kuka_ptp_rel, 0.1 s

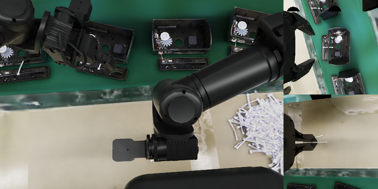R joints -81 -18 103 -123 -137 66 -63, 173 -17 51, 0 0 -100, 100 -3 0, 4. L joints -97 48 -107 -94 156 56 62, 423 177 92, 0 0 -100, -29 -96 0, 105. Camera 149 43 778, 25 -2 -97, -8 -100 0

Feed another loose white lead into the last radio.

R: PTP_REL {A1 -0.04, A2 0.08, A3 -0.03, A4 0.10, A5 -0.07, A6 0.05, A7 0.11}
R: GRIP(0.0)
L: PTP_REL {A1 -0.21, A2 0.31, A3 0.00, A4 -0.35, A5 0.24, A6 0.01, A7 0.18}
L: GRIP(107.8)
